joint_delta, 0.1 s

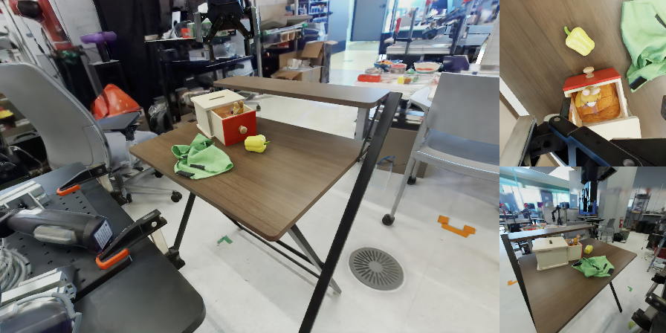R joints 9 33 -4 -87 3 121 -61, 701 69 253, 1 1 -100, -91 42 0, 88. Camera 287 -451 335, 55 65 -52, 72 -68 -9

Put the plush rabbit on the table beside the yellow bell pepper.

R498597510616495476473486
